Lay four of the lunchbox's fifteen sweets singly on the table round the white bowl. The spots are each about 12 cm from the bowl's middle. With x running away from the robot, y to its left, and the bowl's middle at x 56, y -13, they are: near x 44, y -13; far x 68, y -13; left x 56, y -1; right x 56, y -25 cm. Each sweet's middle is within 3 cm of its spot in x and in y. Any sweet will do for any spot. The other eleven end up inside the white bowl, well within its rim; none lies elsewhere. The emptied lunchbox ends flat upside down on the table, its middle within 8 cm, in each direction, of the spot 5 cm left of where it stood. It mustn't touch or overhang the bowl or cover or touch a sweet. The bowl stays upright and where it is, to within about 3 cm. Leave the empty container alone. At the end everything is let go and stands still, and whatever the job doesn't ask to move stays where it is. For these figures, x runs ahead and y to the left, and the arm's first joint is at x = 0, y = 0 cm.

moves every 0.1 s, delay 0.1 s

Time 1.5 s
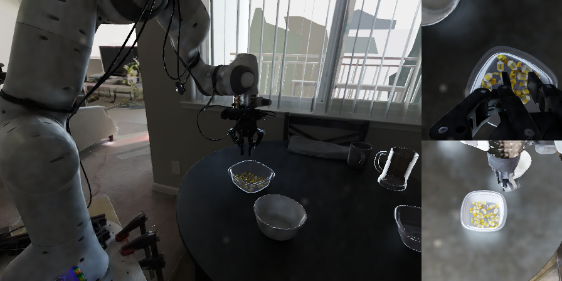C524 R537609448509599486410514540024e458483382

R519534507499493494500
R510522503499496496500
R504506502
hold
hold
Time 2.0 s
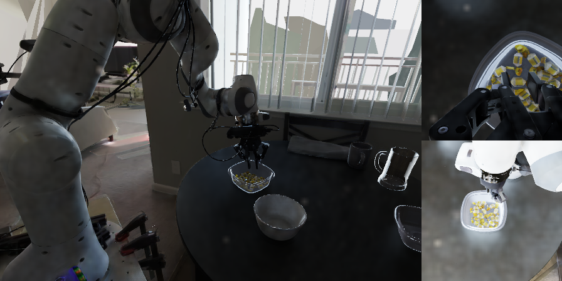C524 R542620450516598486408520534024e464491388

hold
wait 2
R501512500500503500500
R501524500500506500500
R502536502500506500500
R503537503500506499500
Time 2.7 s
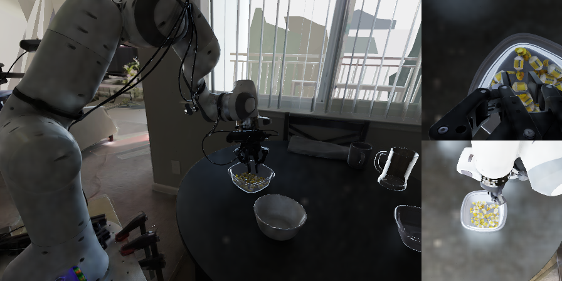C524 R543626450516598485410520539024e465494390

R502531502500504499500
R501527502
R501521501
R502518500
R501511501
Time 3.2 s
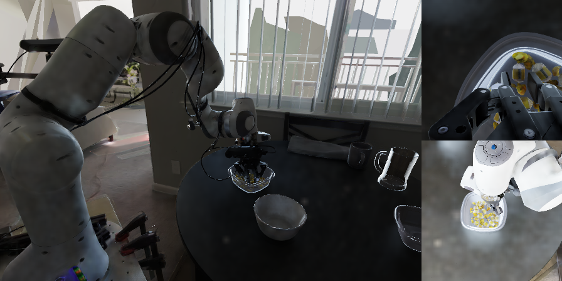C524 R543641450516597484412521543024e469503395

R501507501
R501503501500500500476
R501503500500500500476
R500502500500500500479
R500501500500500500486
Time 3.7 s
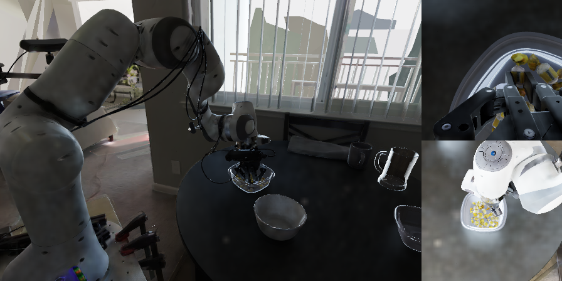C524 R543644450516597484412521543014e469504396

R500501500500500500486
R500501500500500500486
R500490500
R500479500
R499455499500501501490
R497441498501502502490
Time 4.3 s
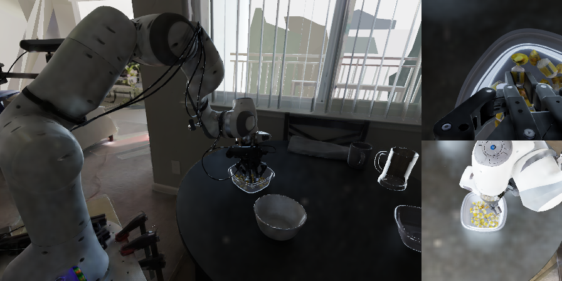C524 R544635451516597484413522543014e467499392

R490444480503506503490
R483457462505508504490
R477482445505508504490
R475495440505507503490
R474503438505507503490
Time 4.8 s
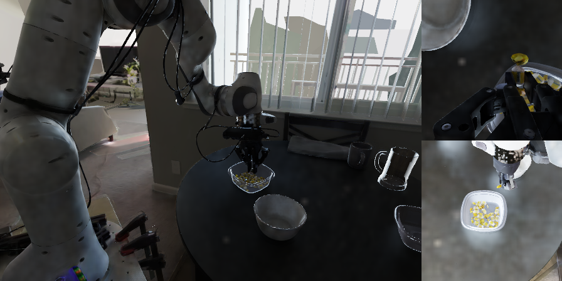C524 R536617431509599489418514556014e458481377

R475500439505506503490
R476497439504506503490
R475498441504507503490
R481511443505507503490
R489521445506507502490
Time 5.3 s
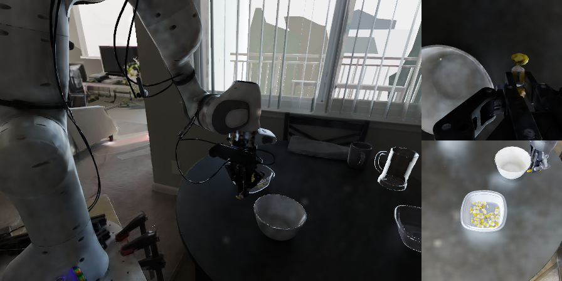C524 R525618401503600495425506566014e453473365

R505540458504506502490
R514551470503504502490
R518549483
R515539484
R508520490
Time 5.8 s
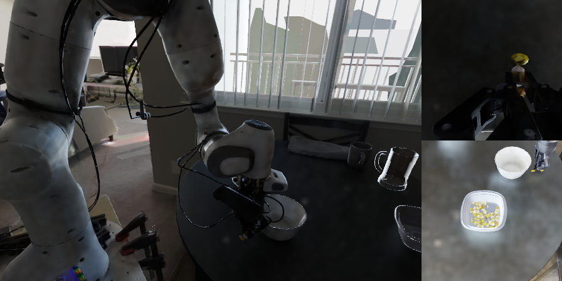C524 R530641381500600500431500572014e467481363

R505513494
R503506499500500500514
R501503500500500500511
R499502501500500500511
hold
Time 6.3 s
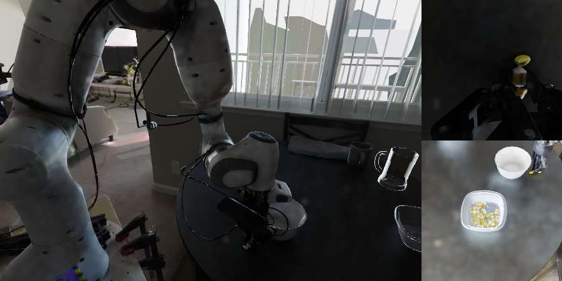C524 R531645379500600500431500572025e472484363

hold
hold
hold
R500487500
R500475500
R498452500500505500500
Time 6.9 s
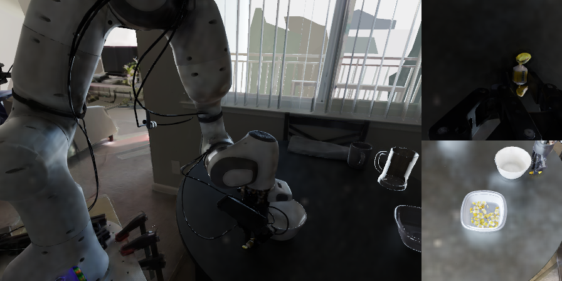C524 R531640380500600500431500572025e468482363

R497439500500510500500
R501447520500518501500
R506463538500524501500
R512489558499522501500
R514499561499520500500
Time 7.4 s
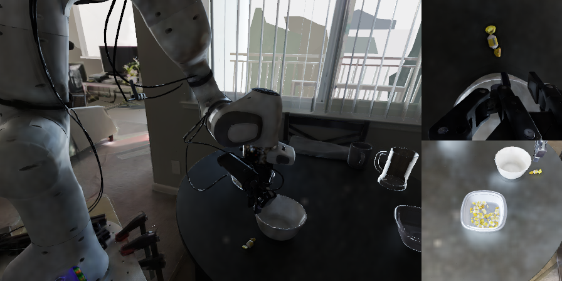C524 R533618391500600501455499589025e454473361

R516503561499520501500
R516502562499519501500
R515500562499520501500
R515502563499521500500
R515508562499521500500
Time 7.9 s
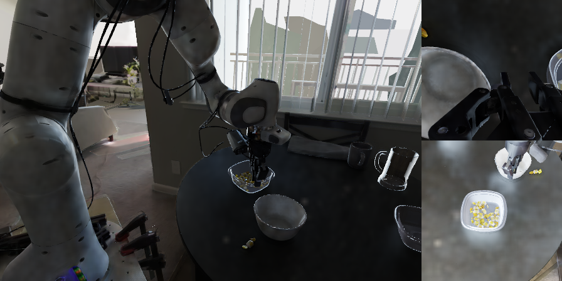C524 R541618428500600500497500600025e461483378

R516513561500522500500
R515517556500522500500
R514518552499521501500
R510513537499514501500
R508508524500509500500
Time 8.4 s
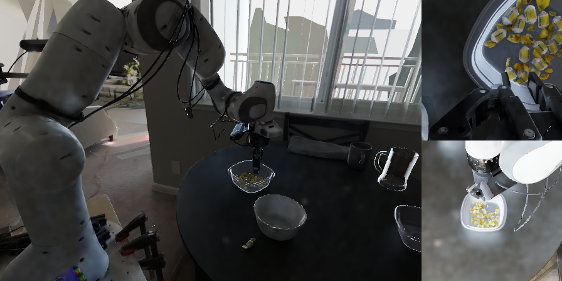C524 R547627457500600500533500595025e466497393

R504502506500505500500
hold
hold
hold
hold
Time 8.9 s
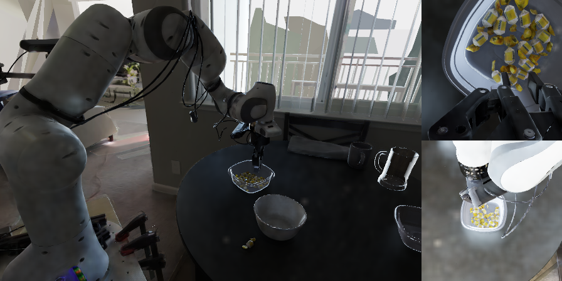C524 R548627459500600500537500593025e467502396

R498509500500497500500
R495518500500494500500
R495526501500494500500
R496527500500495500500
R499522500
R501519501
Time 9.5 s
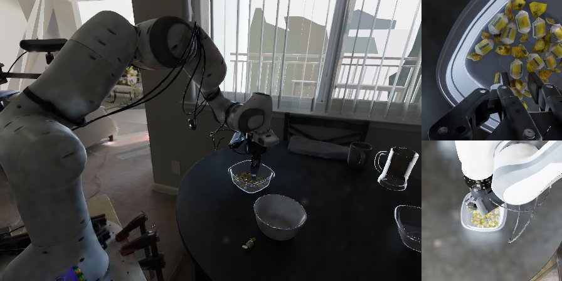C524 R546638459500600499529501596025e468506398

R501514501
R500512501
R500507501
R500505501
R501502501501500500475
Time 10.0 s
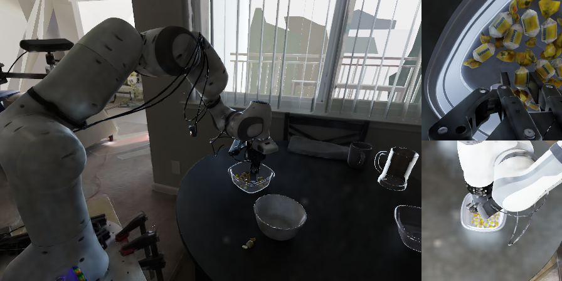C524 R546644459500600499528501596025e470510399

R500502501501500500475
R500501500501500500478
R499501500500500500485
R499501500500500500485
R499501500500500500485
R500490500
R500479500
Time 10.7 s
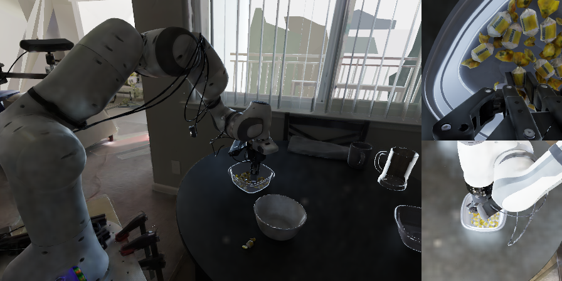C524 R546644459500600499528500596015e469508398

R500455499500501500490
R499441498499503500490
R506442482499507500490
R513453467499510500490
R524478449500510500490
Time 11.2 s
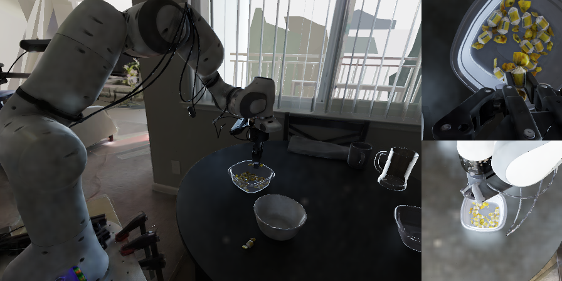C524 R548621455500600499536500593015e465497393

R526493444500508501490
R527502441500507500490
R528500443501507500490
R526497444501507500490
R527497444500507500490
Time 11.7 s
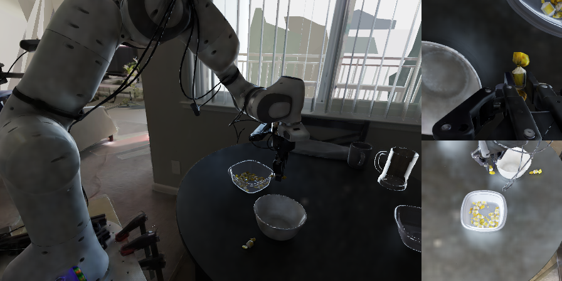C524 R564617422500600499551500586015e470492382

R527499444500507500490
R527499445501507500490
R529499443501507500490
R530499443500507500490
R519510448500508501490
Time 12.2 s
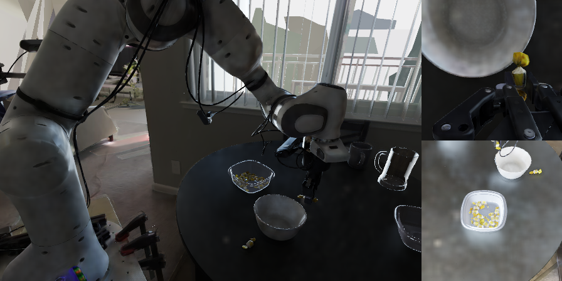C524 R579617390500600500563500578015e476493374

R510522452500510501490
R492540466500508500490
R480549479500506499490
R476546490
R482535489
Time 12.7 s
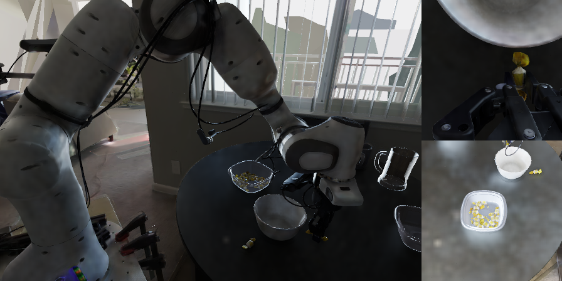C524 R574638373500600499572501569015e482498370

R490520492
R494513494
R498505500501500500514
R500501501501500500510
R501499500500500500510
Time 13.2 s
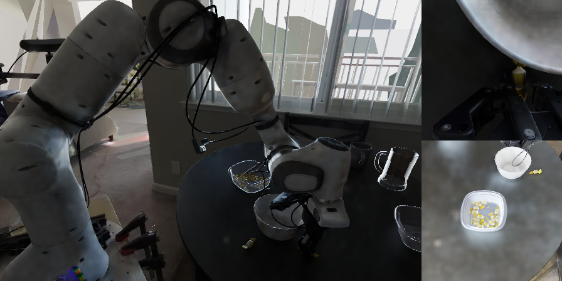C524 R571645371500600500572501569022e484501370

hold
hold
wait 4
R500488500
R500478500
R499456500500501501500
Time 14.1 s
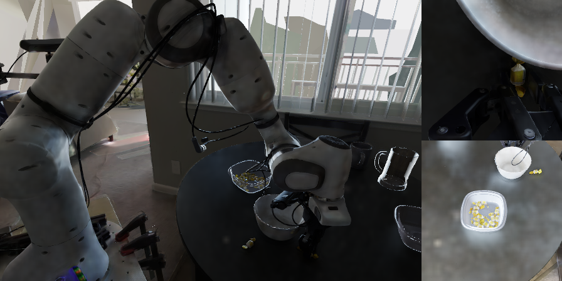C524 R571642371500600499572501569025e483499370

R497445500499502501500
R491447515497505503500
R484458529495508505500
R479483546495508504500
R478496553496507503500
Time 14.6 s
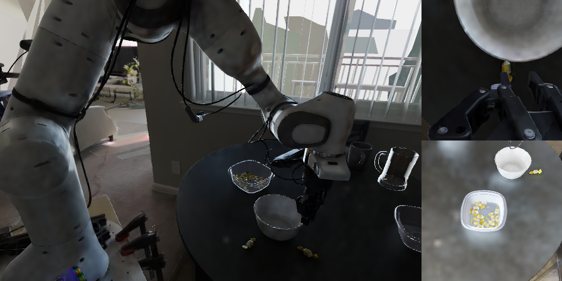C524 R566617383494600495579508561025e471488373

R476503553496506503500
R477501554496506503500
R478499555497506503500
R477500554497506503500
R478503553496506503500
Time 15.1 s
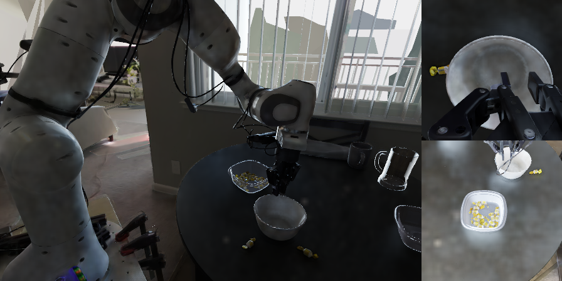C524 R554618409488599490584515552025e466489383

R478505554496506504500
R479510555496507504500
R479514554497508504500
R481516549497507503500
R482516546497506503500
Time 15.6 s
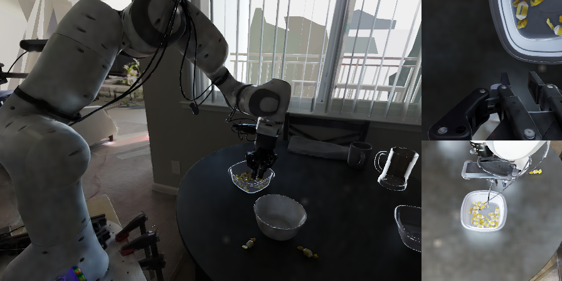C524 R540624440480597485589525538025e464498395

R488511532498504503500
R494507521499503502500
R499502507
R499501503
hold
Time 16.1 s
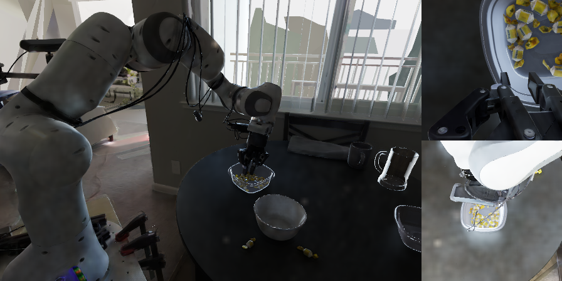C524 R537627450477596483590528533025e465506401

hold
R499509502499500500495
R498517503496500499495
R499525504496500498500
R499525505497500498500
R501521502
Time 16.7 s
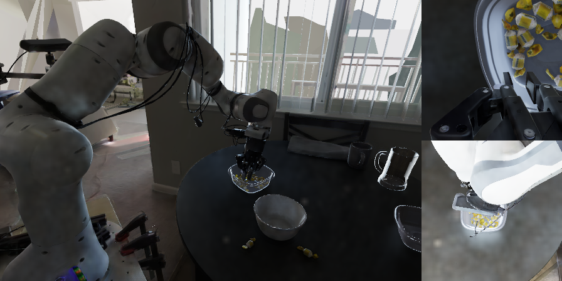C524 R535636451479595478591528532020e465511404

R501518501
R501515502
R500512502
R501508501
R501505501
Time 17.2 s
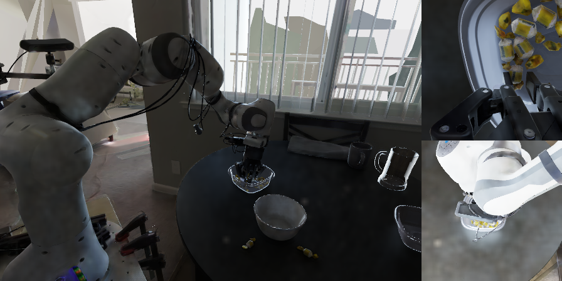C524 R536642451479595478591528532020e466515406

R501503501500500500480
R500502502500500500480
R500502501500500500482
R500501501500500500485
R500501500500500500485
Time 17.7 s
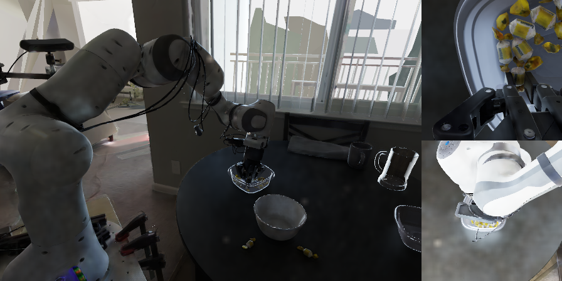C524 R536643451479595478591527531015e466515406

R500501500500500500485
R500491500
R500481500
R501459497502497499490
R502445494504494498490
R512455475508487495490
R523473458511482493490
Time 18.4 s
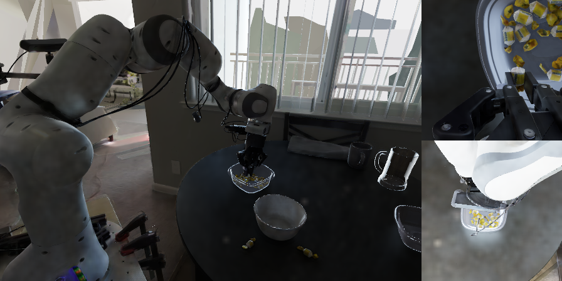C524 R539623449485597482588522543015e464503400

R526500444513481492490
R523510445514481492490
R500530461511486494490
R481545475507491496490
R476544490503495498490
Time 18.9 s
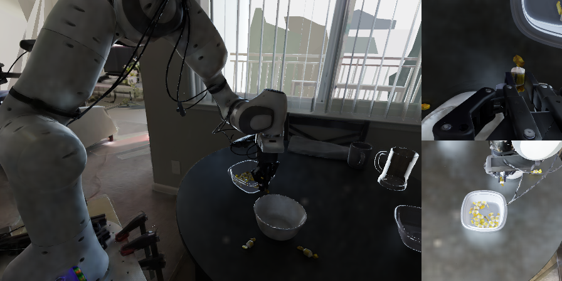C524 R544633425499600498573502569015e464491388

R483534492
R491518492
R493511495
R496505499501500500514
R497504500501500500510
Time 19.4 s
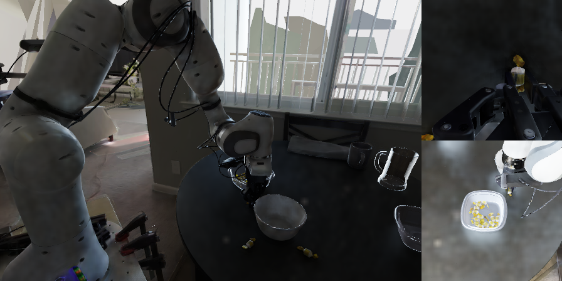C524 R539644422500600499572500569015e466494389

R497503500500500500510
hold
hold
hold
hold
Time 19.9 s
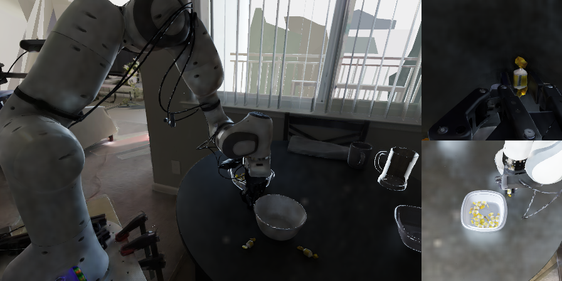C524 R539645422500600500572500569025e466494389

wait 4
R500491500
R500481500
R499461501500496500500
R499448502500492500500
R499456522500486501500
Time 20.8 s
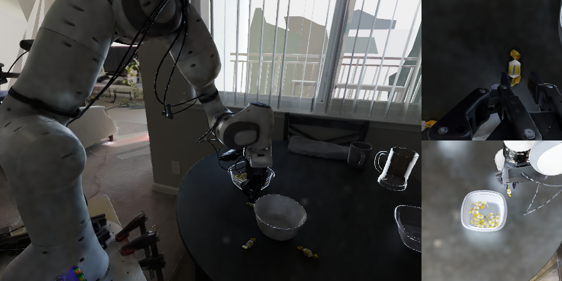C524 R539630423501600500568500574025e462489388

R499473541500480501500
R501497557500478500500
R501505558500478500500
R503509551500480501500
R503509546500482501500
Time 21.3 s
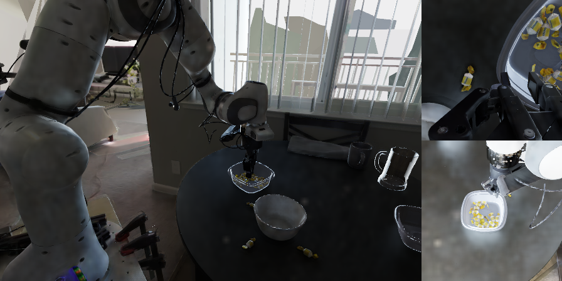C524 R538624446500600500537500593025e460489389

R503509531500487500500
R502507520500492500500
R502503507500496500500
R501500503
hold
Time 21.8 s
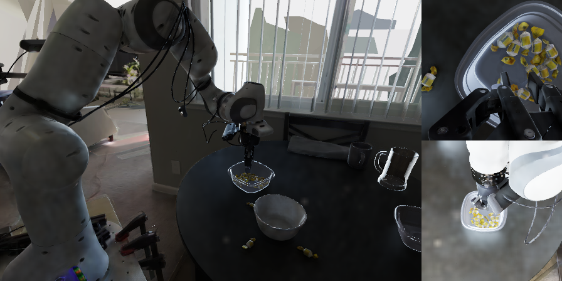C524 R538627458500600499520500598025e462496395

hold
R500504500499505501500
R500507499498510501500
R502512499497513501500
R502514500497515501500
R501519500497514501500
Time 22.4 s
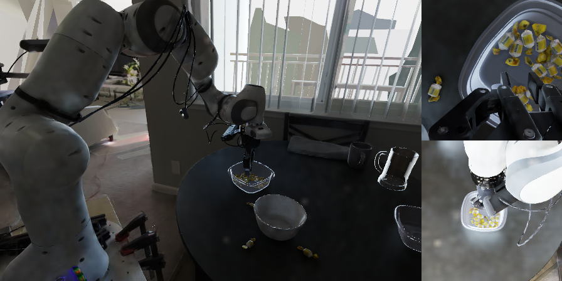C524 R538630457498600496536504593025e463498397

R501523500498512501500
R501524501499507501500
R503521502
R502515502
R501513502500501500500
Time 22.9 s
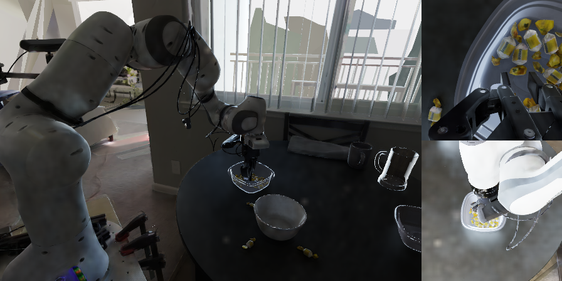C524 R539641456496600493548508587025e465505401

R501509502
R501506502
R501503502501500500475
R500503502501500500475
R500503501501500500478
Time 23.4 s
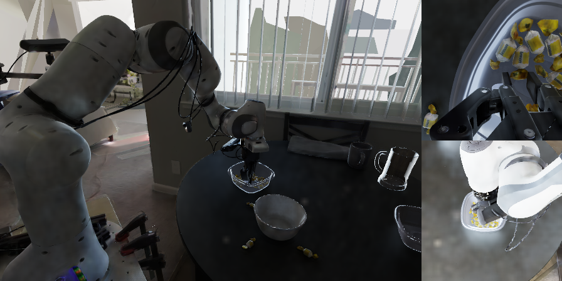C524 R539644457497600493549508587017e465507402

R500502501500500500484
R500502501500500500484
R500502501500500500484
R500502501
R500502501
R500502501
R500502500
R500492500
R500481500
R501459499500493500490
R502445497501486500490
R511453488501480501490
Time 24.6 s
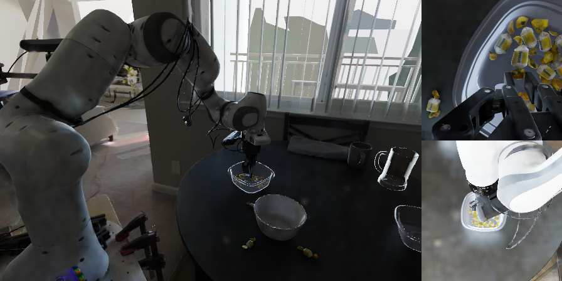C524 R540630458498600494539506592017e465502398

R520469480501475501490
R532489474502474501490
R536495473502475501490
R539498471502475500490
R539500472502474500490
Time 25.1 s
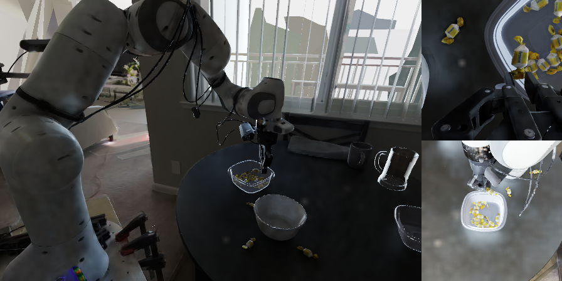C524 R556622444499600495492505600017e470498389

R539499473502474501490
R540499472502474501490
R539504472502475501490
R536511472502475500490
R528528474501476500490
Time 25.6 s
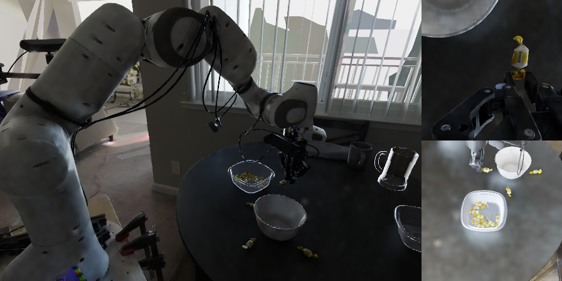C524 R576625428500600499446501584017e481505381

R522541476501478500490
R516541481501488500490
R514532484
R509516491
R506510495
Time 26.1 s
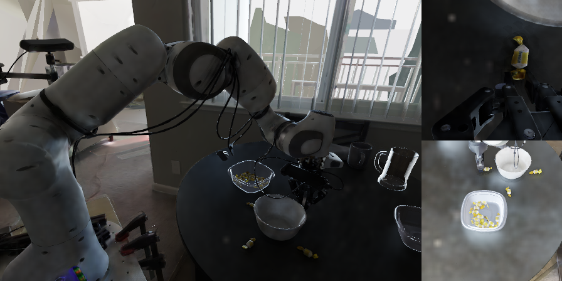C524 R584643418500600499431500572017e489516377

R503504499501500500514
R502501499501500500509
R501499500500499500509
hold
R501498500
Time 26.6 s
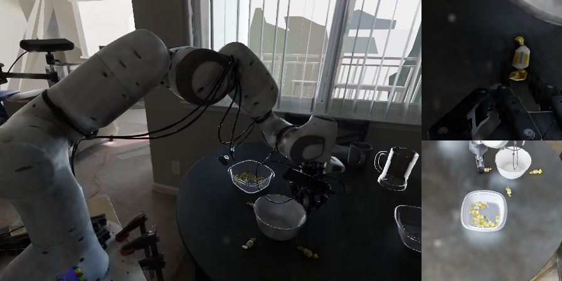C524 R584645417500600500430500572025e490518377

hold
hold
hold
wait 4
R500490500
R500479500
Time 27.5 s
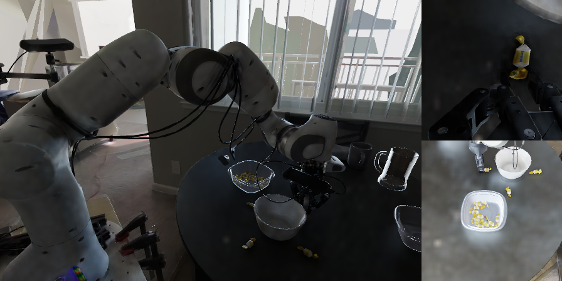C524 R585644417500600500430500572025e490517377

R499458500498498496500
R498446500496496492500
R480453510493493486500
R465469519491491482500
R452491528491491480500
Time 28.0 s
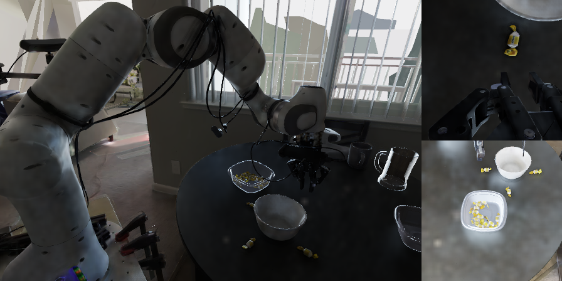C524 R581622420515599493425516565025e479501379

R450499529492492481500
R452501528492492481500
R453499528492492481500
R451498529492492481500
R452497529492491481500
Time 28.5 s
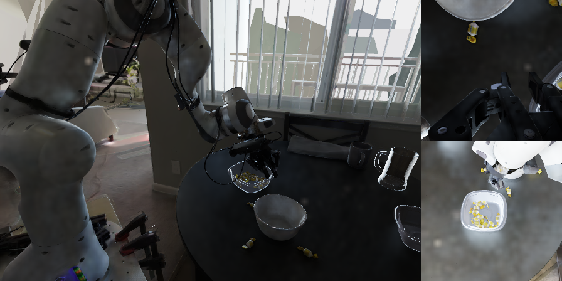C524 R552620439551584484427553544025e449491398

R453498530492491481500
R453499531492491481500
R453498531492492481500
R453497530493492481500
R453499530492491481500
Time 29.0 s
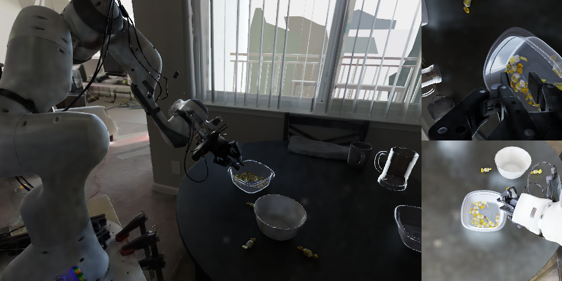C524 R525620456579559484444580522025e417499412

R454501530492490481500
R469512523493491482500
R482522514494493484500
R498524505495495490500
R501518504497496494500
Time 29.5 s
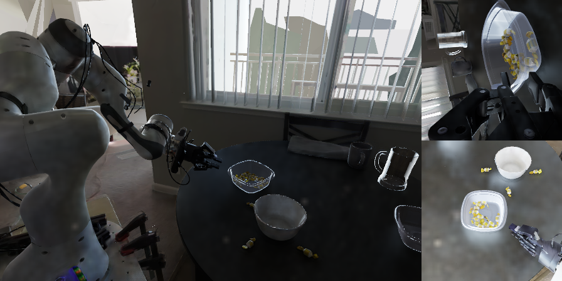C524 R510627465595531491469595503025e395514417

R501505503
hold
hold
hold
hold
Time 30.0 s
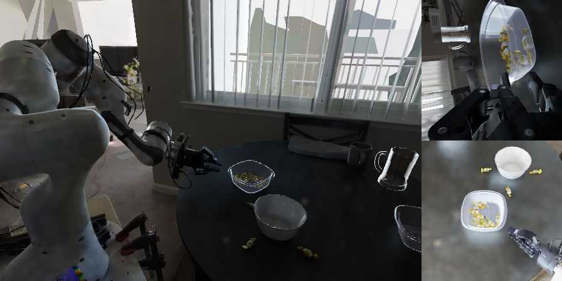C524 R510628466595529493471596502025e394520419

R507502499
R513505499
R519507499
R520508500
R517506500
R513505501
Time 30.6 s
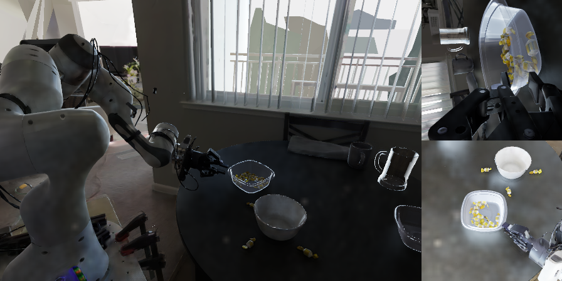C524 R518631465595529492471596502025e397523420

R508503502
R505502501
R503501501500500500475
R502502501500500500475
R502502501500500500477
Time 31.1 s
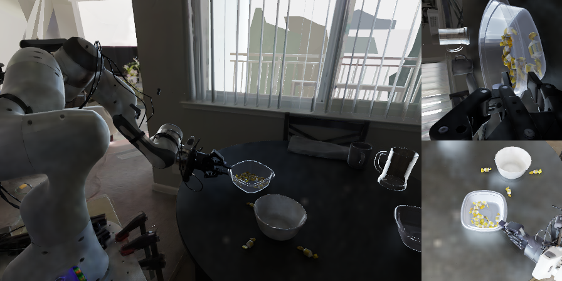C524 R521632465595529492471596502013e399524421

R501502500500500500487
R501502500500500500490
R500502500500500500490
R500502500500500500490
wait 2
R501497500
R502493500
R503484500
R504476499
